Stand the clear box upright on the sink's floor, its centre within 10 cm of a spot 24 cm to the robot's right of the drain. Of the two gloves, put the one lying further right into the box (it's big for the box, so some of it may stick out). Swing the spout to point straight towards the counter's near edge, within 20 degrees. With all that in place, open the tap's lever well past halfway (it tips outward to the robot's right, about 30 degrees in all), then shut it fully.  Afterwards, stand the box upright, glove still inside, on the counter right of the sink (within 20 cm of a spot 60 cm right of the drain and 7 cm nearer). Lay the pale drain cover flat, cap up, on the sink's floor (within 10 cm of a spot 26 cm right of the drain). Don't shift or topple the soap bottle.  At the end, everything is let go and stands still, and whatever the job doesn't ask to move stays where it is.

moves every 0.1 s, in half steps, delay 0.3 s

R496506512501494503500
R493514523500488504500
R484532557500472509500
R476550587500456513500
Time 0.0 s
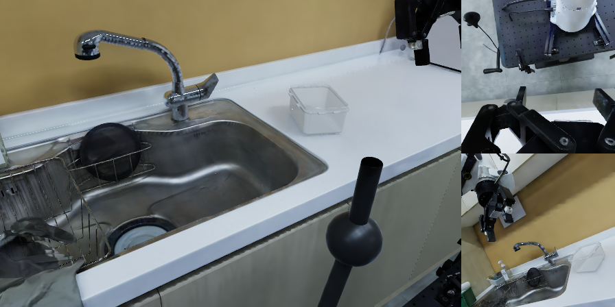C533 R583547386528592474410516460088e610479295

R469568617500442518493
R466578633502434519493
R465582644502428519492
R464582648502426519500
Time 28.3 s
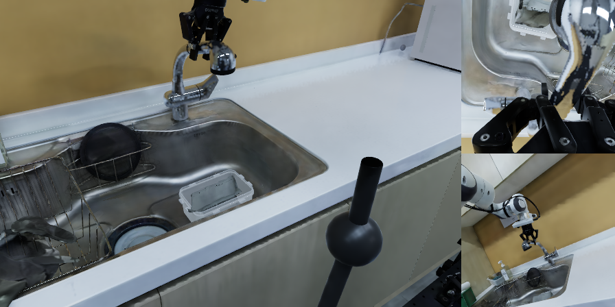C533 R481569460480598492430480431036e564502367

R545512517503494486500
R545512517503494486500
R545512517503494486500
R545512517503496486500
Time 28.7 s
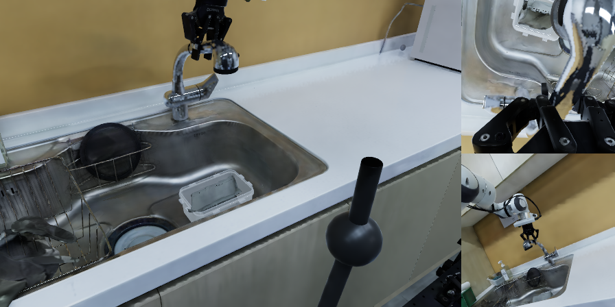C533 R481569461481598491433480428036e564503368

R547496517503496486506
R551480519503496486506
R552442522503496486518
R551404524504496488514
R559400544513500497519
R559414560520504508510
R564470573530508520506
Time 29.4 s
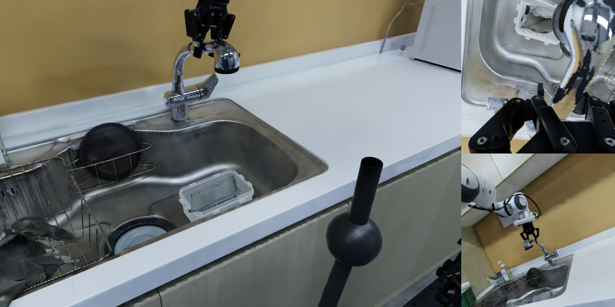C533 R485564461484598490433481428054e566503368

R553498559528508519500
R559538555534510531500
R543578551539512538492
R534610551543516542492
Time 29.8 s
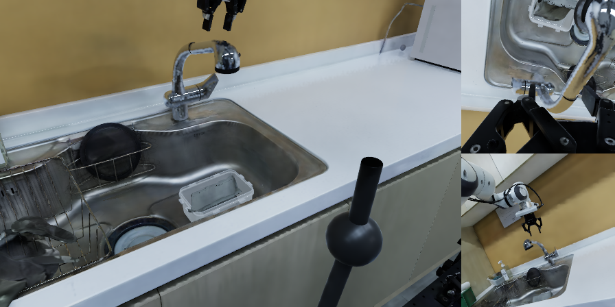C533 R491555472476597501432484428063e569500368

R523634543544516541487
R513642540543516540492
R493624535535512529493
R479608541525508517500
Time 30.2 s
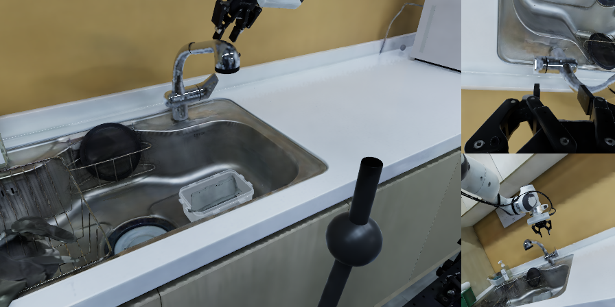C533 R494567486456587523430483431053e575496365

R463578542516504508500
R452556545512500504500
R452532545510498503500
R455518544508496502500
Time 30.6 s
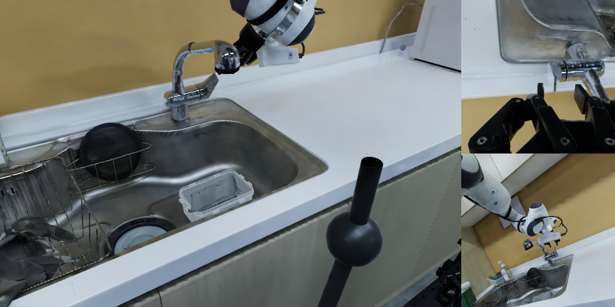C533 R494589491446575539427482434045e576500371

R466504536508496502500
R475494527507496499500
R482490522507496499500
R485488517507496499500
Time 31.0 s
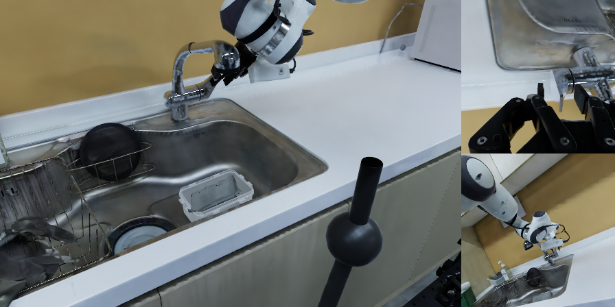C533 R490597495445574540427481434045e574507376

R486488513508496497500
R487490511506496496500
R490492511505498498500
R495496509
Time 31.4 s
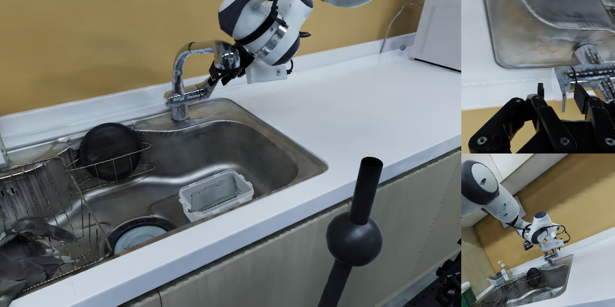C533 R488597497445573540427481434045e573509377

R500500504
R504502505
R504502502
hold
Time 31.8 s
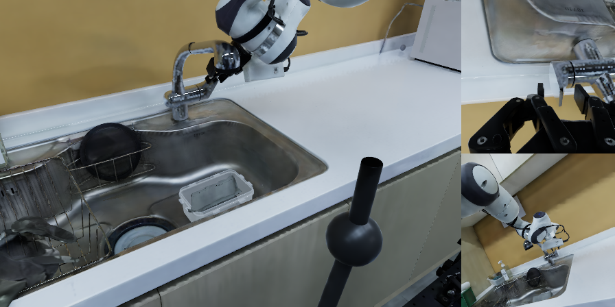C533 R486596497444572541428483433045e572509377

hold
hold
R499498497500500500475
R500496496500500500475
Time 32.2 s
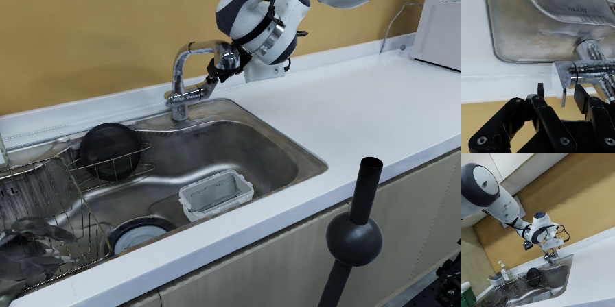C533 R487596498445572542428484433045e572510377

R500496496500500500460
R500496496498500499468
R502498496498500499478
R502498496497500501487
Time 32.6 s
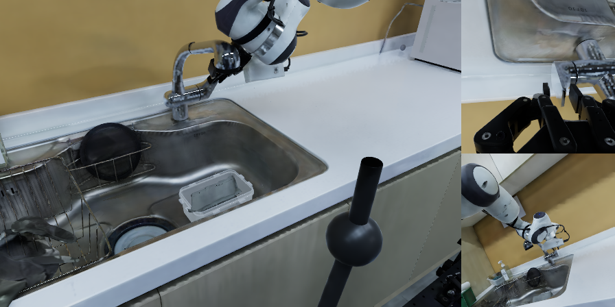C533 R487596498445572542428484433023e572510377

R506502505495496504494
R510506512494492508494
R514512521488486514494
R516520531485482520494
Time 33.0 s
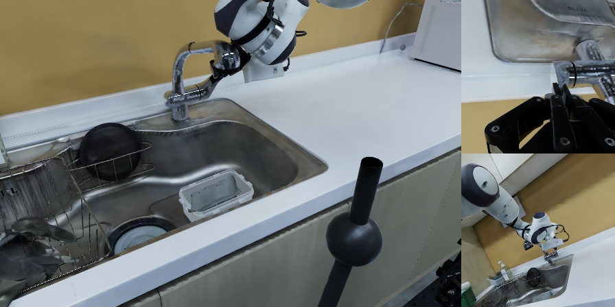C533 R486596498445572542428484432006e572510378

R517526538484480523494
R516532544485480526494
R512538547485480526494
R508542549486480527494
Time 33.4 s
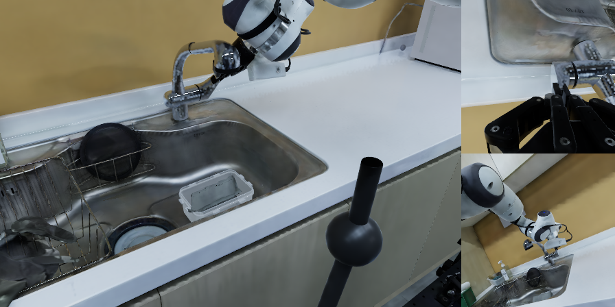C533 R487597499440572534433478429006e575512381

R506544550488484523494
R504546549491488522494
R502542544496496516494
R501538541501502512494
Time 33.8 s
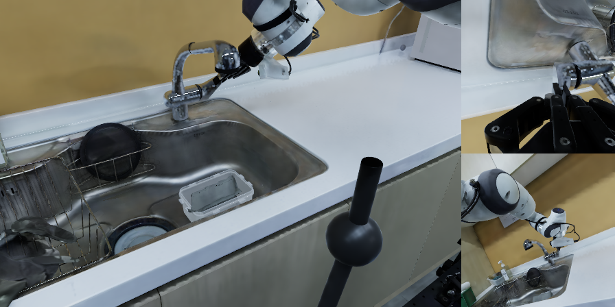C533 R488599502429568520445465424006e580520387

R501534537504506506494
R501530532503508504493
R501530532504508505493
R501530532504508505493
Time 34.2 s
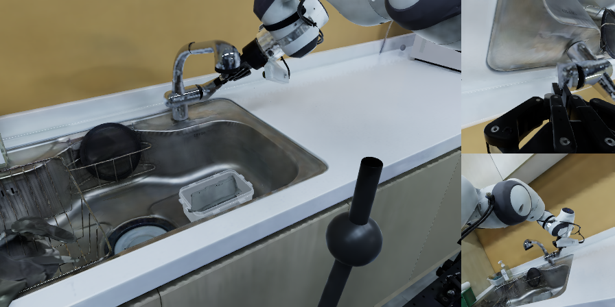C533 R488601504424564512453458423007e582527391

R501530532504508505493
R501530532505508503493
R502522523506510501493
R501514516507512499493
R502504505508514497493
R501494494510518494493
R499484484513520493493
R498476474512520490493
R493470465514522487493
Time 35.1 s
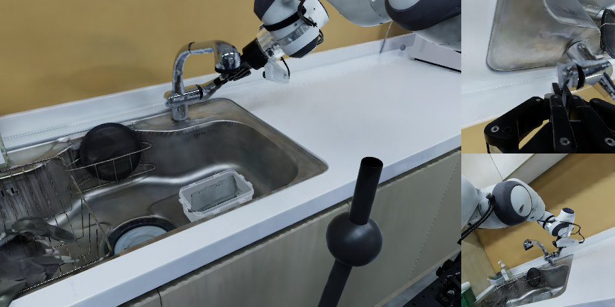C533 R488601504424564513452459423008e582526390

R489466456514524485493
R484464449515526480493
R477462443515528480493
R470464440512526481493
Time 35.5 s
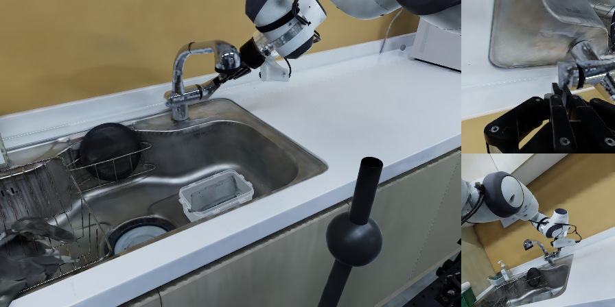C533 R488600503429567523444467424008e581520387

R463466436511522483493
R459470439505514489494
R454472436500506496494
R458476442
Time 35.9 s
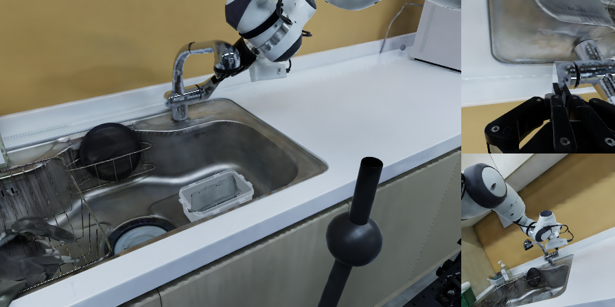C533 R487597499441571538432481430006e575512380

R459480448494498504494
R459480448493496505494
R459480448493496505494
R459480448493496505494
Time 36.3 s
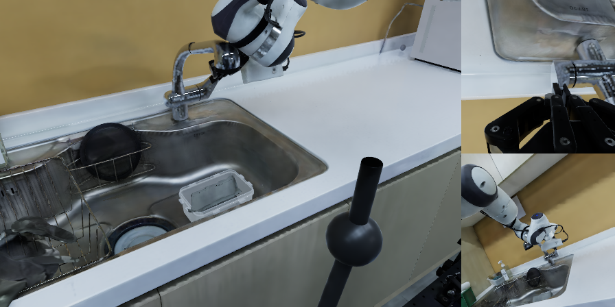C533 R486596498447572544427487433006e571509377

R459480448493496505494
R459480448493496505494
R459480448493496505494
R470482458493496505494
R479486467493496505494
R489490478493496505494
R497492487493496505494
R497492487493496505530
R497492487494496504530
R506482483494496504528
R515474479494496504519
R539452464494496504510
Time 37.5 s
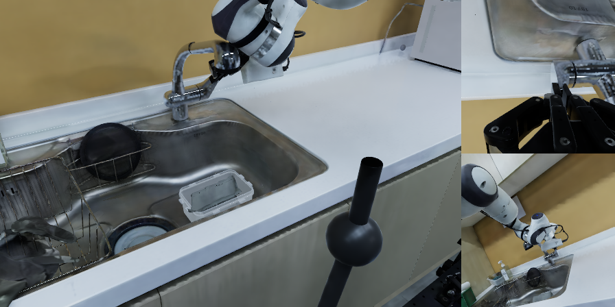C533 R486596498446572544427486433017e571509377

R560434450493496501500
R580454419489498495500
R591480394484500487500
R597528363480504478500
